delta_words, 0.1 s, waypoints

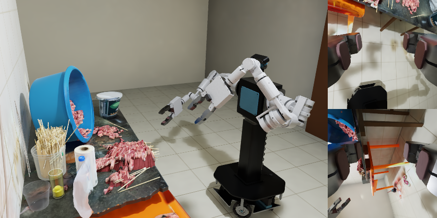R -17 952 2358, -60 26 -75, 20 97 17, 101. L 185 646 1653, -61 76 21, -29 -47 83, 102. Base. Head 0 26. Camera 1640, 0 34 94, 100 0 0

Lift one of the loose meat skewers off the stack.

R right 24 up 29 near 11 tipnear 8 ccw 1 tipright 8 L up 1 near 1 tipaway 0 B500500500
